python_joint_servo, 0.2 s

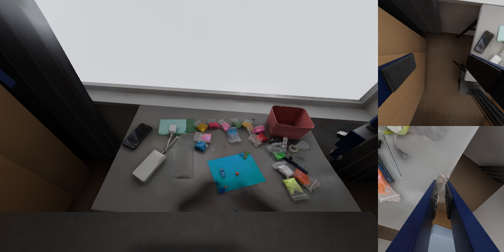R joints -12 23 2 -64 90 80 -26, 462 -634 70, 0 0 -100, 40 -92 0, 11. L joints -166 -56 106 -74 -41 133 -5, 531 593 376, 18 0 -98, -1 -100 0, 86. Torso joints 478. Base. Head 0 49. Camera 117 -2 646, 66 0 -75, 0 -100 0
right.servo_j([-0.204, 0.401, 0.032, -1.119, 1.571, 1.391, -0.462])
right.gripper.move(0.011)
left.servo_j([-2.892, -0.985, 1.856, -1.298, -0.709, 2.321, -0.095])
left.gripper.move(0.086)
torso.move(0.478)
base.move(0.000, 0.000, 0.000)
head.move(0.000, 0.848)

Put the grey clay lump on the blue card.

right.servo_j([-0.202, 0.401, 0.028, -1.144, 1.569, 1.391, -0.447])
right.gripper.move(0.010)
head.move(0.000, 0.846)
